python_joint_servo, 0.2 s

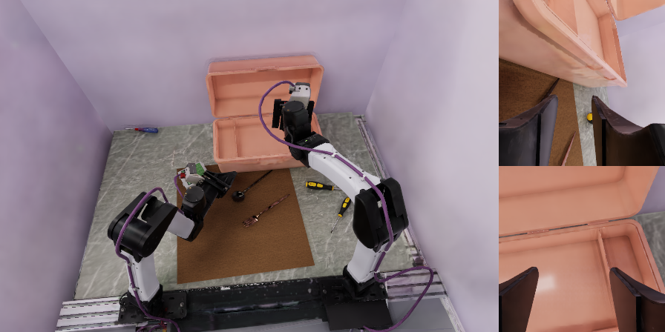R joints 23 103 83 3 29 10, 522 -169 267, 96 -13 -26, -14 -99 -3, 68. L joints -30 112 33 73 -3 -65, 391 48 115, 89 -45 -8, -12 -41 90, 33. Camera -117 5 946, 55 -3 -84, -8 -100 -2
right.servo_j([0.401, 1.793, 1.449, 0.044, 0.512, 0.180])
right.gripper.move(0.068)
left.servo_j([-0.530, 1.954, 0.578, 1.282, -0.060, -1.135])
left.gripper.move(0.033)

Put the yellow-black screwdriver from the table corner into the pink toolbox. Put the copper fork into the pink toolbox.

right.servo_j([0.398, 1.660, 1.285, 0.013, 0.579, 0.258])
right.gripper.move(0.066)
left.servo_j([-0.522, 1.886, 0.585, 1.213, 0.053, -0.989])
